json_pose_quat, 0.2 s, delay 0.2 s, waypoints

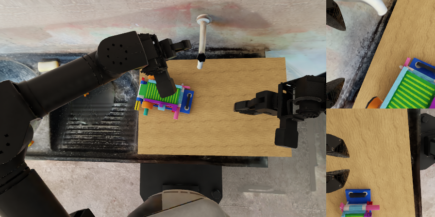R 361 -213 161, -5 41 -91, 18 90 39, 23. L 571 16 194, 36 -27 -89, -20 91 -36, 92. Camera 281 -5 890, 12 9 -99, 1 -100 -9
{"right": {"position": [0.361, -0.213, 0.161], "rotation": [0.041, -0.086, -0.974, -0.206], "gripper": 0.023}, "left": {"position": [0.571, 0.016, 0.194], "rotation": [0.164, -0.134, 0.963, -0.165], "gripper": 0.092}}

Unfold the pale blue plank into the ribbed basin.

{"right": {"position": [0.360, -0.214, 0.161], "rotation": [0.035, -0.089, -0.974, -0.206], "gripper": 0.024}, "left": {"position": [0.551, 0.019, 0.193], "rotation": [0.158, -0.278, 0.939, -0.126]}}
